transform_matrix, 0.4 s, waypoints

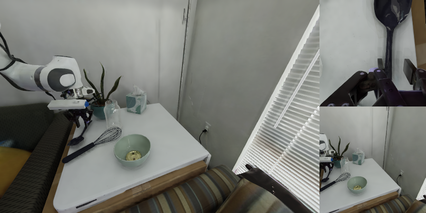R 629 315 43, -3 0 -100, -68 74 2, 36. Camera 403 -303 439, 77 46 -45, 53 -84 5
matrix: -0.736 -0.676 -0.027 0.629 -0.676 0.737 -0.004 0.315 0.022 0.015 -1.000 0.043; gripper: 0.036

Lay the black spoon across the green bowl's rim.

matrix: -0.725 -0.689 -0.006 0.641 -0.689 0.725 -0.001 0.322 0.005 0.003 -1.000 0.019
